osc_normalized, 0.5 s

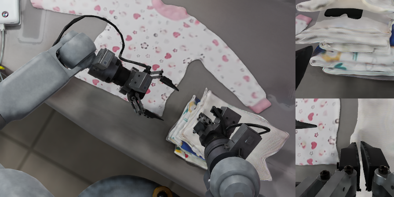R 371 21 149, 47 36 -81, 0 -92 -40, 7. L 364 109 108, 2 -94 -34, -100 -2 0, 93. Camera 152 65 1149, 19 10 -98, 47 -88 0

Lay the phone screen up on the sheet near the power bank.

[0.005, -0.056, 0.079, 0.036, -0.010, -0.013, 1.00, -0.018, -0.076, 0.037, 0.008, -0.006, -0.014, -0.89]
